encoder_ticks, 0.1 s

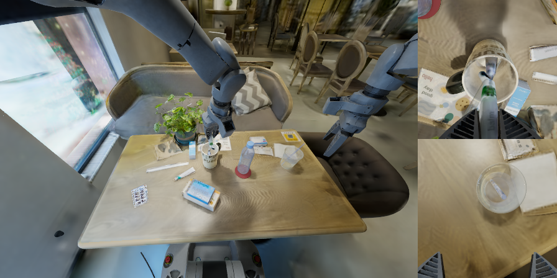R joints 87 -68 -156 -92 33 -37 64, 472 -489 233, 0 0 -100, 88 -48 0, 94. L joints -74 1 137 -96 -25 12 -50, 548 9 221, 30 13 -95, -41 91 -1, 20. Base. Camera 58 23 685, 71 0 -70, -1 -100 0
3040,1277,278,1002,2425,1624,2772,94,1206,2058,3606,950,1760,2183,1484,20,0,0,2048

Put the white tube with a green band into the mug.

3040,1277,278,1002,2425,1624,2772,96,1226,2050,3612,957,1766,2193,1496,17,0,0,2048
